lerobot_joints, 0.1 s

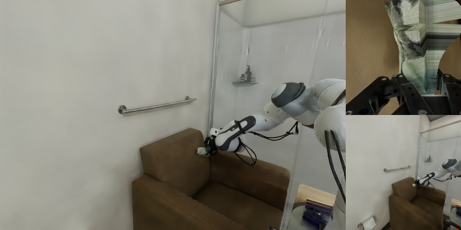R joints -67 79 34 -80 -32 183 -107, 665 -460 -70, 65 -11 -75, -72 23 -66, 39. Camera 126 529 456, 64 -74 -23, -75 -66 2
{"j1.pos": -66.6, "j2.pos": 78.8, "j3.pos": 34.3, "j4.pos": -80.3, "j5.pos": -32.3, "j6.pos": 182.8, "j7.pos": -107.3, "grip.pos": 44}

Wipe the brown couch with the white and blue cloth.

{"j1.pos": -69.6, "j2.pos": 82.3, "j3.pos": 42.5, "j4.pos": -75.2, "j5.pos": -33.3, "j6.pos": 177.9, "j7.pos": -113.5, "grip.pos": 1}
